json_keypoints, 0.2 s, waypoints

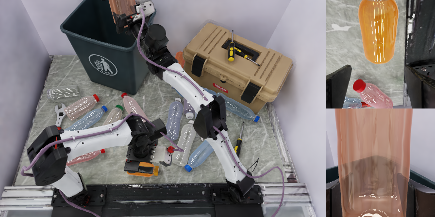R 554 125 429, 77 50 39, 55 -83 -3, 68. L 113 93 92, -11 -7 -99, -99 13 10, 82. Camera -175 14 957, 52 -3 -85, -2 -100 3
{"right": {"points": [461.2, 65.1, 381.6, 529.8, 161.6, 429.7, 578.1, 88.4, 427.5]}, "left": {"points": [126.9, 101.0, 211.3, 62.8, 99.4, 97.7, 163.6, 85.7, 87.0]}}

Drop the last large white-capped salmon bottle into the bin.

{"right": {"points": [453.2, 77.9, 392.5, 525.4, 157.1, 451.5, 552.9, 118.6, 450.4]}, "left": {"points": [126.9, 101.0, 211.3, 62.9, 99.4, 97.7, 163.6, 85.8, 87.1]}}
